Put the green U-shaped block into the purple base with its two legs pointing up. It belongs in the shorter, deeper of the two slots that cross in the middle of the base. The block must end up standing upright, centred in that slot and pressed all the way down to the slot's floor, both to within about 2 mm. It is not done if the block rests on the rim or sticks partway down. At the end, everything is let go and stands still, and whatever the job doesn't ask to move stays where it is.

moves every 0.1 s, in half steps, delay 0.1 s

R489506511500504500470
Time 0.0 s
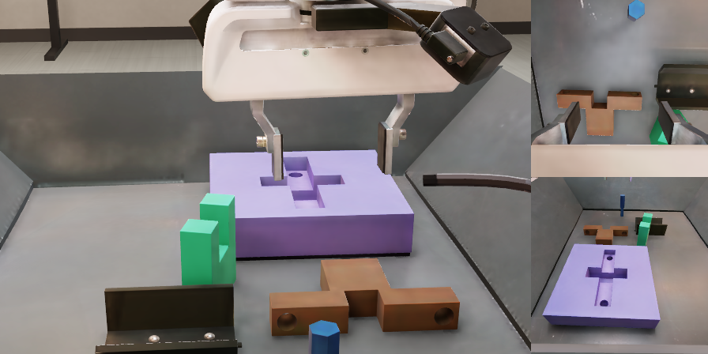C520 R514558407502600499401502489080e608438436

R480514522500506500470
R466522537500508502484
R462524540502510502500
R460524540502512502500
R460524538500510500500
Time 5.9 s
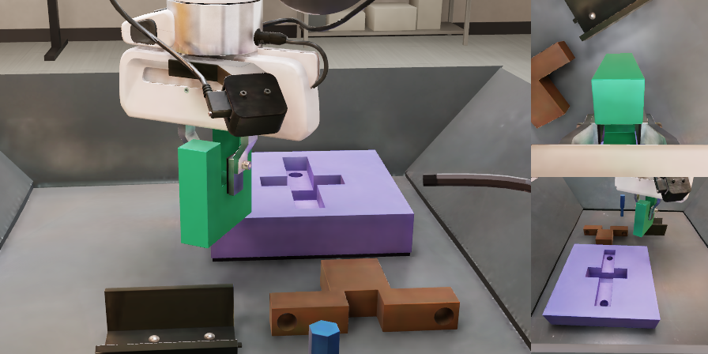C520 R489575442500600500410500544030e585450443

R526498555500536500490
R527500553500536500490
R527500553500536500490
R528500555500536500490
R528500555500536500490
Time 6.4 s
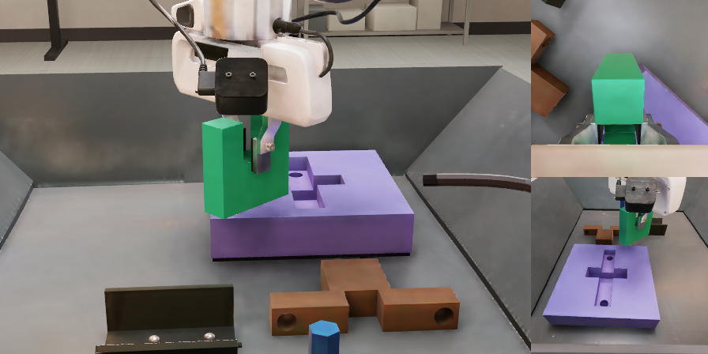C520 R496574457500600500431500572030e589447446

R527500553500536500490
R527500553500536500490
R526500555500536500490
R526500555500536500490
R525500551500534500490
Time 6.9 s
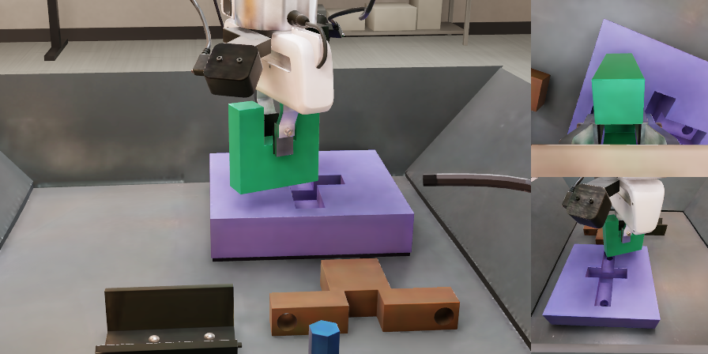C520 R504575472500600500460500592030e592445448

R522502544500528502490
R515502530500520502490
R514502524500518500490
R512502521500516500490
R510502521500514500490
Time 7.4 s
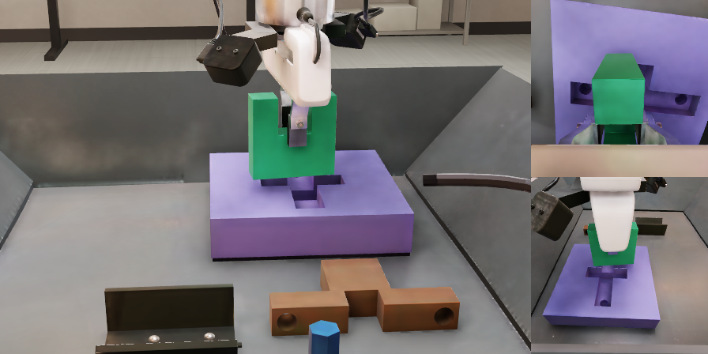C520 R508575482500600500482500598030e593445450

R508502517500512500490
R505500511500508500490
R505504509
R505506511500506500490
R505508513500506500490
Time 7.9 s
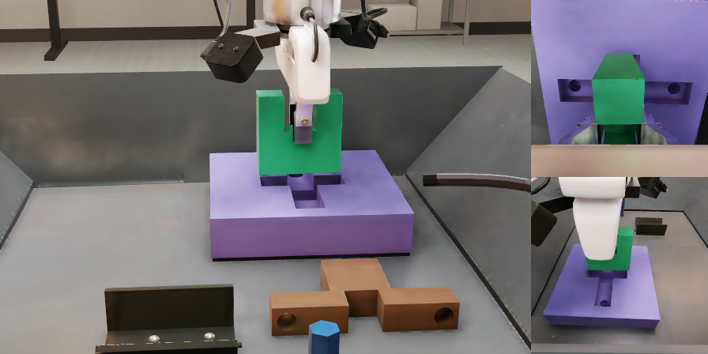C520 R510576486500600500490500600030e593445451

R505508513500506500490
R501506506
hold
hold
hold
